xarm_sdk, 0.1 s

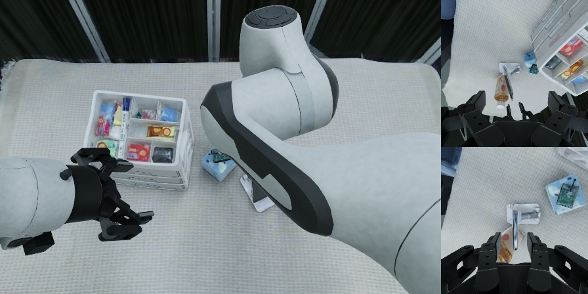R 418 -94 233, -22 -11 -97, 85 47 -25, 36. L 289 134 356, 26 -45 -86, 86 50 0, 85. Camera 173 -5 884, 36 1 -93, 6 -100 1
right.set_servo_cartesian([417.6, -93.6, 233.0, -165.5, -0.6, 119.0])
right.set_gripper_position(361)
left.set_servo_cartesian([289.4, 134.3, 356.3, -179.8, 31.0, 120.2])
left.set_gripper_position(849)

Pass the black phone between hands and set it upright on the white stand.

right.set_servo_cartesian([426.4, -87.9, 273.9, -164.2, -0.1, 119.5])
right.set_gripper_position(358)
left.set_servo_cartesian([289.5, 134.2, 356.5, -179.9, 31.1, 120.1])
left.set_gripper_position(850)
